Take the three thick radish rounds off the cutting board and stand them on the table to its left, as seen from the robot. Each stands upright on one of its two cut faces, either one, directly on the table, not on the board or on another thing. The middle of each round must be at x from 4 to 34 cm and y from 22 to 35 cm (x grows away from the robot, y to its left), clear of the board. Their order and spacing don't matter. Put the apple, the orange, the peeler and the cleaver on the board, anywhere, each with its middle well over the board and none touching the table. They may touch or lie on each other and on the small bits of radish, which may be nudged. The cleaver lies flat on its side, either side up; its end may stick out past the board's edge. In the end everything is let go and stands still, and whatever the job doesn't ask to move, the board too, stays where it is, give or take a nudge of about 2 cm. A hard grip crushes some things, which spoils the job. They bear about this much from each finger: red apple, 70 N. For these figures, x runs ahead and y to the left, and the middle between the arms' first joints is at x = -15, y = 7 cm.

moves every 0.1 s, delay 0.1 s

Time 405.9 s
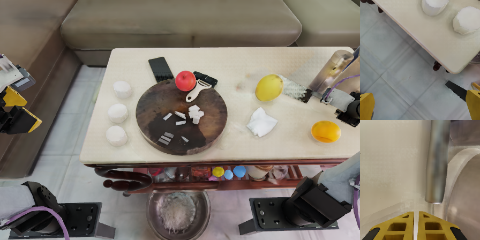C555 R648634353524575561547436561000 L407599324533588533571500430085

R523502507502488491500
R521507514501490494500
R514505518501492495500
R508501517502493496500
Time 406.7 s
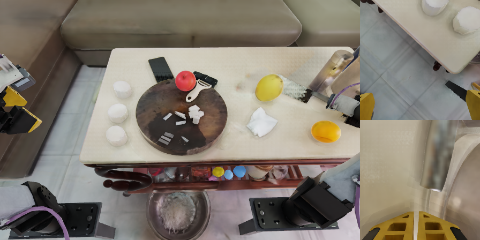C555 R656637354525573563536432564000 L407599324533588533571500430085

R503497507501496498500
R504497507501496498500
R502498506501497499500
R500499504
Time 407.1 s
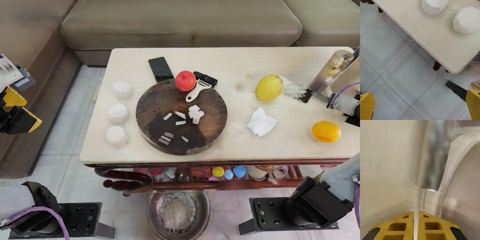C555 R657637355526573563534432565000 L407599324533588533571500430085

R499499503
R499499502
hold
hold
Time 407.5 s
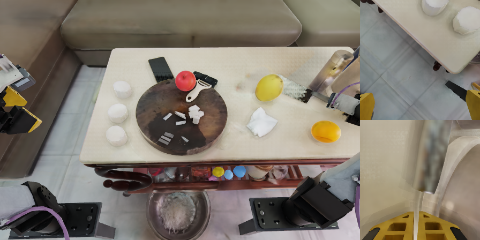C555 R657636356525572564533431565000 L407599324533588533571500430085

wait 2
R497500503
R494500507
R491500509
R491500509
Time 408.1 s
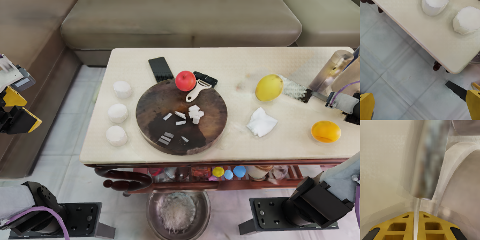C555 R655636357523572565532431565000 L407599324533588533571500430085

R492501507
R493501506500504500500
R492501507500504500500
R490501508500504500500
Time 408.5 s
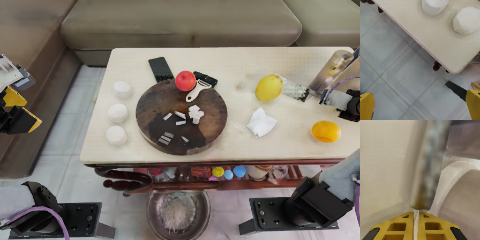C555 R651636361522572566530431566000 L407599324533588533571500430085

R489502508500505501500
R488502507499505501500
R489502505499505501500
R490503504498506501500
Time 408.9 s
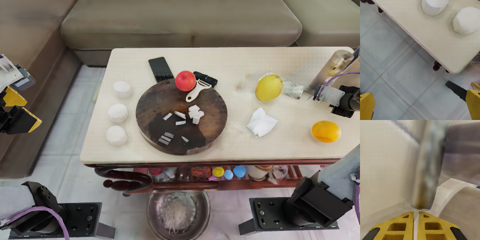C555 R646636366521572566530431566000 L407599324533588533571500430085

R495502500499506501500
R499502497499506501500
R503501495499506501500
R503501494499505500500
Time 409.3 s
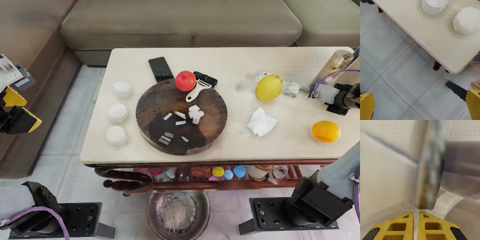C555 R644636368521572566530431566000 L407599324533588533571500430085

R503501494499505500500
R503501494499505500500
R503501495499504500500
R501501495499503500500
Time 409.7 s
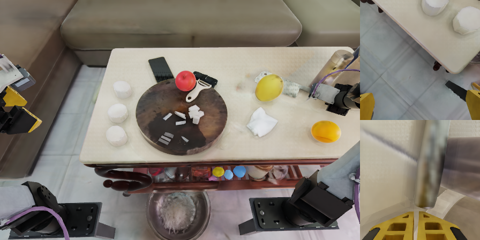C555 R645636367522573565532432565000 L407599324533588533571500430085

R500501496
R499501497
hold
R500497500
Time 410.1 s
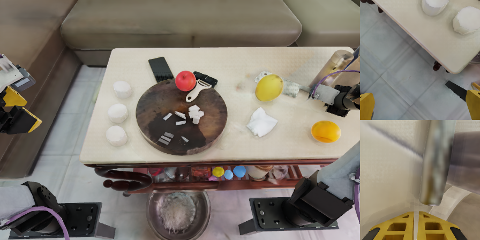C555 R645637366523574563534433566000 L407599324533588533571500430085

R500497500
R500497501
R500496501
R501496501
R501496501
R503496502501502499500
R505496503501505498500
R506496504501507498500
R506496506501509498500
R506496506501508498500
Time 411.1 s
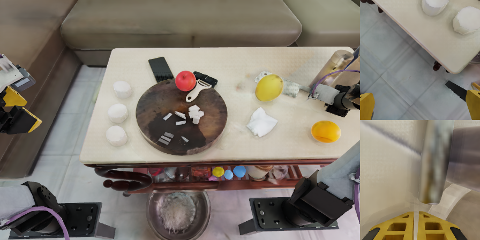C555 R646637366526574562536432564000 L407599324533588533571500430085

R506496505501507498500
R506497504501505499500
R505497504501504499500
R504497504
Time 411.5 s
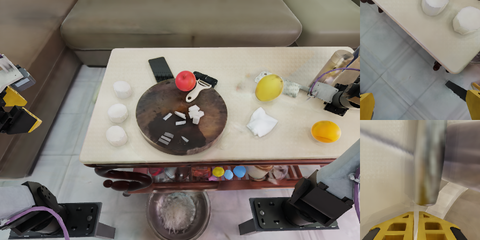C555 R646637367530573561539432562000 L407599324533588533571500430085

R504497504
R503497504
R503497504
R503497504
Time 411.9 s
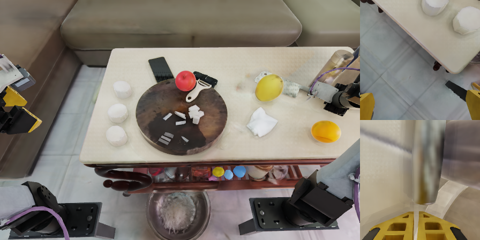C555 R646637367532573560540432562000 L407599324533588533571500430085

R502498504
R502498503
R501500502
hold
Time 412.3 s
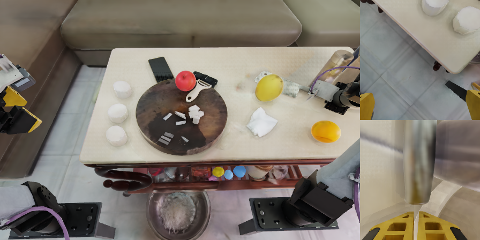C555 R647635368532572561539431561000 L407599324533588533571500430085

R500502500
R500503499
R500503499
R500503499
R500503499
R500503499
R500503499
R500503499
R496503502
R493504504500499500500
R490504508500498500500
R488504510499497501500
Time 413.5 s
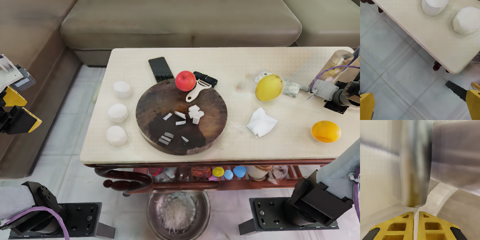C555 R646635369532572562539430561000 L407599324533588533571500430085

R487505510498497501500
R486504510497497502500
R485505509496497503500
R484507507495497504500
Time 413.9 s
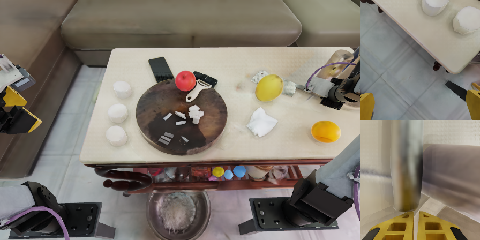C555 R644634373532570564535429561000 L407599324533588533571500430085

R484511503493497505500
R485515499491498506500
R488516495492499506500
R491515493493500505500
